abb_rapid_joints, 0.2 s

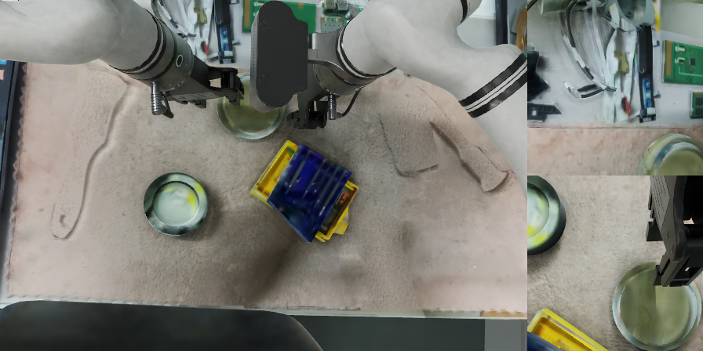R joints 51 94 -117 -74 -117 -88 131, 352 -157 45, 0 12 -99, 100 4 0, 34. L joints -74 -98 147 62 86 50 -237, 346 -60 54, 2 -42 -91, 5 -90 42, 35. Camera 140 2 864, 14 -15 -98, 3 -99 15
T_ROB_R: MoveAbsJ [51.2,93.6,-117.2,-74.0,-117.3,-87.6,131.0], vmax, fine, tool0;
T_ROB_R: g_MoveTo 33.9;
T_ROB_L: MoveAbsJ [-73.8,-98.5,147.1,62.4,86.0,49.5,-236.8], vmax, fine, tool0;
T_ROB_L: g_MoveTo 34.9;

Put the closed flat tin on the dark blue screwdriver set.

T_ROB_R: MoveAbsJ [51.3,93.9,-117.5,-73.5,-117.5,-87.0,130.5], vmax, fine, tool0;
T_ROB_L: MoveAbsJ [-73.8,-98.2,147.3,62.6,86.4,49.3,-237.3], vmax, fine, tool0;
T_ROB_L: g_MoveTo 33.6;
